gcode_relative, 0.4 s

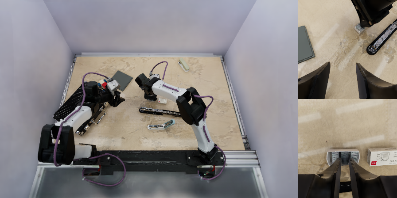R 371 -19 30, 44 -12 -89, -21 -98 3, 14. L 329 161 130, 53 -75 -40, -81 -59 2, 49. Camera -135 4 957, 47 0 -88, 0 -100 0

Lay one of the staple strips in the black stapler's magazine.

T1 G91 G1 X-0.1 Y0.5 Z0.1
T2 G91 G1 X0.0 Y0.0 Z0.0 A0.0 B0.0 C0.0 S48.6
